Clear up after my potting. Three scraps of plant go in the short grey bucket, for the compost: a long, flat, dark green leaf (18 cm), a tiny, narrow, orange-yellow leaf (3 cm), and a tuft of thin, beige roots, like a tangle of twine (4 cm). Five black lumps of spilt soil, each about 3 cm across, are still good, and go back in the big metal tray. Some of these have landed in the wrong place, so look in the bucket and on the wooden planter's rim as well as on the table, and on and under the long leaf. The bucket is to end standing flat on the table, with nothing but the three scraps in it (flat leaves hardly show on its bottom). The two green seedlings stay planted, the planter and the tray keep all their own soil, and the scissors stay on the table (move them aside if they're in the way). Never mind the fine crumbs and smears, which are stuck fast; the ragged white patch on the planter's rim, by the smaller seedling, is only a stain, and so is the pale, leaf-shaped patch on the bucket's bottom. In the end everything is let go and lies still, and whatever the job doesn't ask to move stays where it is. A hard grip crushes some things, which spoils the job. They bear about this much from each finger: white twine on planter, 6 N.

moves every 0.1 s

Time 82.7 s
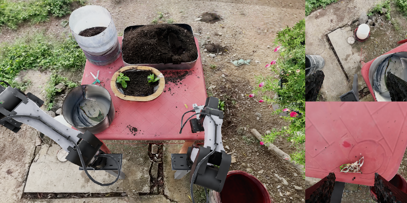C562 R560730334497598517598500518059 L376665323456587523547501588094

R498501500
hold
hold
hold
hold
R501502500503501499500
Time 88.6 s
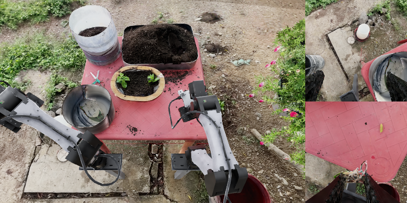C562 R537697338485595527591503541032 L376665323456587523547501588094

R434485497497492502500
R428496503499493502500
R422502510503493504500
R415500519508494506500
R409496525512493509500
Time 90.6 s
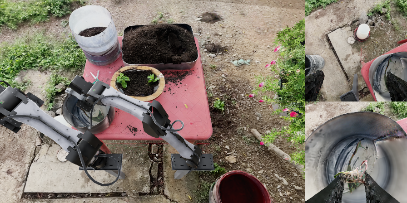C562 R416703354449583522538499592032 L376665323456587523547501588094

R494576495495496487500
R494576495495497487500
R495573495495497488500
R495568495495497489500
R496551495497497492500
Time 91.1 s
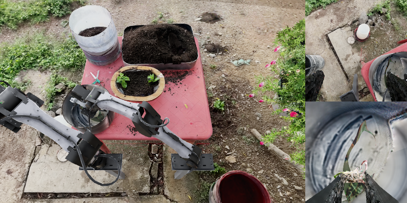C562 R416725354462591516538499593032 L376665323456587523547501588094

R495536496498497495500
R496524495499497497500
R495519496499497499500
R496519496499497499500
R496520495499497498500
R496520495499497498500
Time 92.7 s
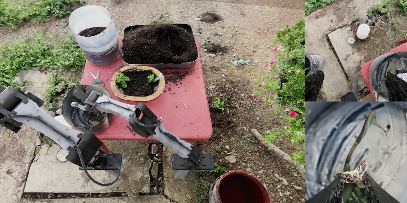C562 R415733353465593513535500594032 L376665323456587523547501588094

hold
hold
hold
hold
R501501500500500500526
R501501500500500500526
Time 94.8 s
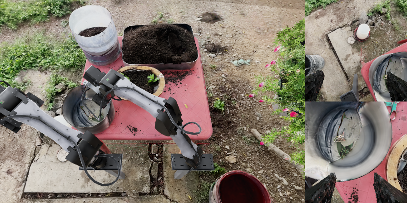C562 R445693356466592519553502585057 L376665323456587523547501588094

R597500520500518495495
R594511523501518497493
R587513527504517500500
R583513526505515501494
R581511525506512501500
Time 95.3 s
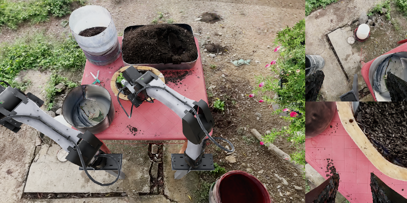C562 R485703360479596520571501570047 L376665323456587523547501588094

R580511525506511501495
R580513524505510500500
R580515521504509500494
R580517520503508499500
R579518518503507499495
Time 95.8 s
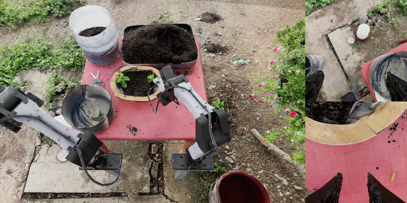C562 R520714367486596523584499555039 L376665323456587523547501588094

R578519518503506499500
R568523516503505499500
R559527514504504499500
R541531512503502499500
R530535510502502499500
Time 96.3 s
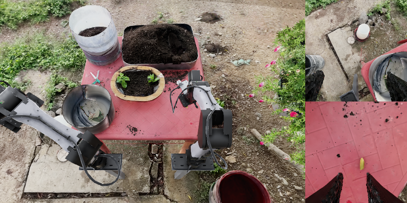C562 R547726370491596525590497544037 L376665323456587523547501588094

R517528509
R511518507
R507506507503500501500
R504502505
R503502501
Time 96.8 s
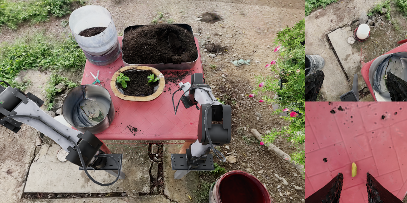C562 R549731372491596527590495544037 L376665323456587523547501588094

R503503499
R503504498
R503504497
R502503497
R501502498
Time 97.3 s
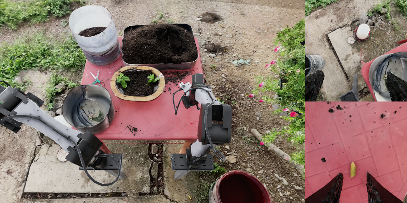C562 R550732372491596527590496544037 L376665323456587523547501588094

hold
hold
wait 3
R500503498498501500500
R500506498497501500500
R500506498497501500500
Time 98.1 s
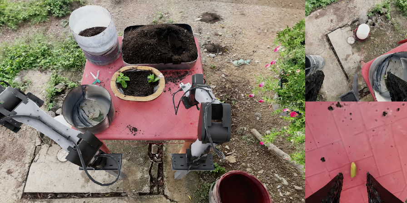C562 R550733371491596525590497544037 L376665323456587523547501588094

R500506498497502500500
R500506498497502500500
R500505499497502500500
R500506499497502500500
R500506499497503500500
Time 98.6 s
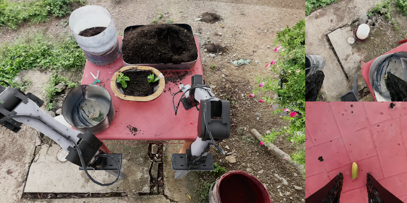C562 R550736370491597521590499544037 L376665323456587523547501588094

R500504500498503500500
R500504500498503500500
R500505501497503500500
R500506502497503500500
R500506502497503500500
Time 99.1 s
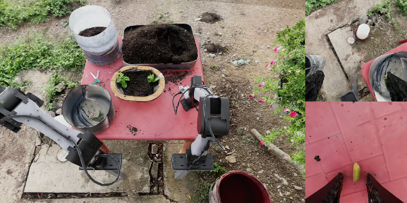C562 R550739369490598517590501544037 L376665323456587523547501588094

R500504504498503500500
R500506504497503500500
R500500500500500500500
R500500500
hold
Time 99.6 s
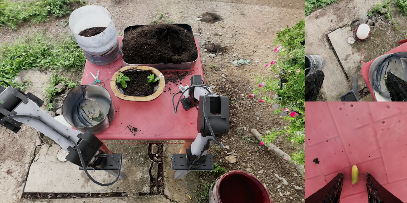C562 R550739370490598517590501544037 L376665323456587523547501588094

hold
R500500499500500500470
R500500499500500500470
R500500498500500500486
hold
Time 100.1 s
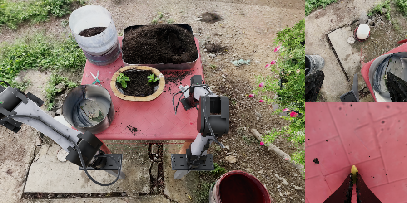C562 R550739370490598517590501544008 L376665323456587523547501588094

hold
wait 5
R493488498500499500495
R487476498500498501495
R475452497501497501495
R465429499503495502506
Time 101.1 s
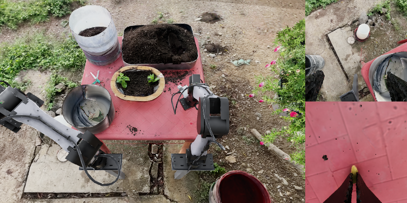C562 R547735369489598516588502547008 L376665323456587523547501588094

R457409501505495502500
R456405495503496502500
R452415486500497503500
R450427480498497502500
R440447476498497503500
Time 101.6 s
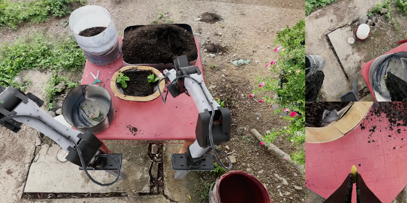C562 R525703373483596523581501558008 L376665323456587523547501588094

R432460477500497504500
R423476479502497505500
R419485485504498506500
R415490492506499507500
R411490501508500508500
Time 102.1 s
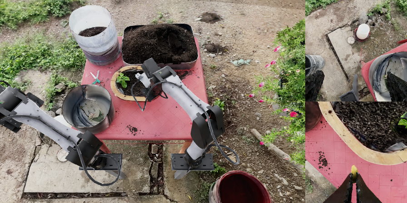C562 R492698362473594519571506570008 L376665323456587523547501588094

R408486507511501510500
R405483509513500512500
R404482508514500512500
R402482508514499513500
R401482508514499513500
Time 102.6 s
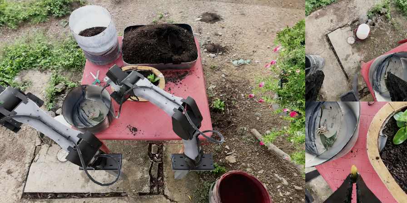C562 R455698361462589523562507578008 L376665323456587523547501588094

R401482507513499513500
R408487506512499512500
R414491505511499510500
R437507505508501505500
R455521505505503501500
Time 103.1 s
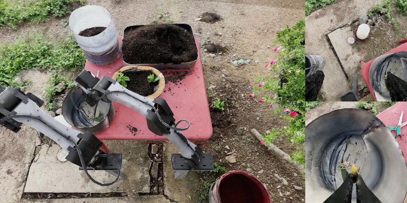C562 R422700361450583527554505584008 L376665323456587523547501588094

R480540505501504494500
R491549506500505492500
R497554505499505490500
R498555504498505489500
R498554504498504489500
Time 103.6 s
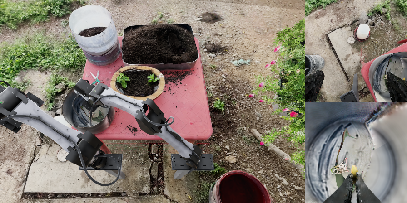C562 R419721361460589522555504584008 L376665323456587523547501588094

R499550504499504490500
R500533503500504493500
R499516503502504495500
R497502504503504498500
R496497505504504499500
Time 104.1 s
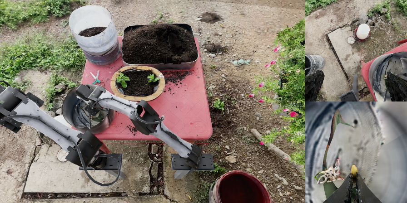C562 R419733361467593518555503584008 L376665323456587523547501588094

R499498503503504499500
R499499503503504499500
R500500503503504499500
R499500503503504499500
R499500502503503499500
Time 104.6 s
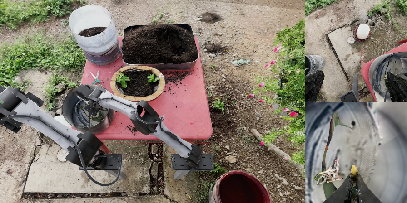C562 R419733362468593520557502582008 L376665323456587523547501588094

R499500501502502499500
hold
hold
hold
hold
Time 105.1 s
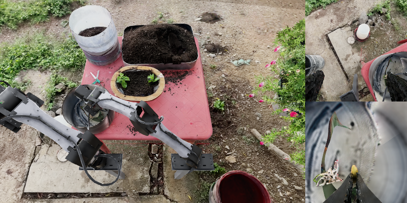C562 R419733362469593522558500582008 L376665323456587523547501588094

hold
hold
R499500500500500500526
R500500500500500500526
R500500500500500500516
hold
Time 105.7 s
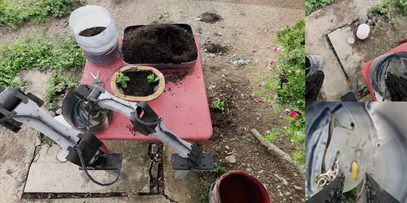C562 R419733362469592522558500582033 L376665323456587523547501588094

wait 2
R501488499500500501500
R502475497501500502500
R506450493502500504517
R507425489503500507517
R511398484505499510532
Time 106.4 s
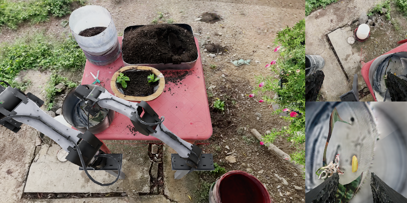C562 R421728360471593521558499582054 L376665323456587523547501588094

R513379480506499513524
R515383479506500513530
R516397480505500511518
R515427485503501507514
R514451489502501504505
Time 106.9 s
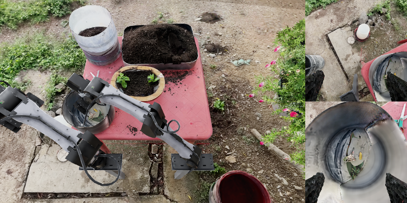C562 R423695354459587527557502582092 L376665323456587523547501588094

R513470493
R511476495
R507474496502500504500
R505472497502500505500
R504472497502500505500
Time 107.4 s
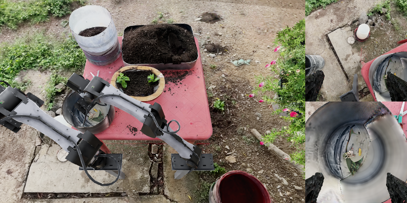C562 R425695353462589526557501582094 L376665323456587523547501588094

R504472497502500505500
R503473498502500505500
R502476498502500505500
R500484499502500504500
R499494500
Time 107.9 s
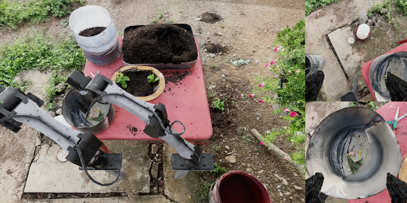C562 R426687352458586528557502582094 L376665323456587523547501588094

R498504501
R497510502
R497510502
R497510502
R497509502
R497508502
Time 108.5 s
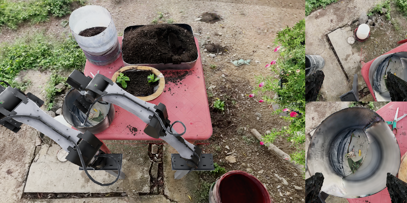C562 R426687352458586528557502582094 L376665323456587523547501588094

R497506502
R497506501
R498506501
R499506501
R499506501
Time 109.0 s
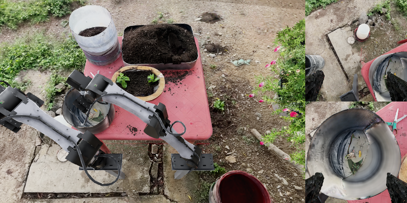C562 R426687352457586528557502582094 L376665323456587523547501588094

R499505500
R499504500
R499503500
hold
hold
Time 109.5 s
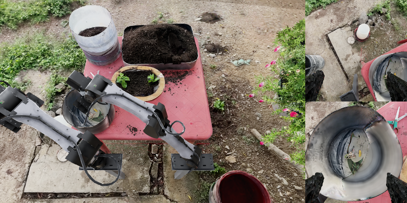C562 R425688352458586528557502582094 L376665323456587523547501588094

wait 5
R500498500
hold
R500498500
hold
hold
hold
hold
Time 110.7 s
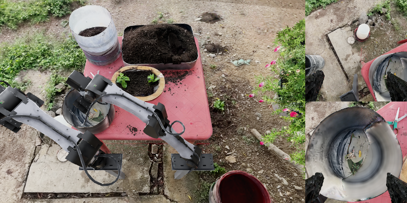C562 R425688352458586528557502582094 L376665323456587523547501588094

done
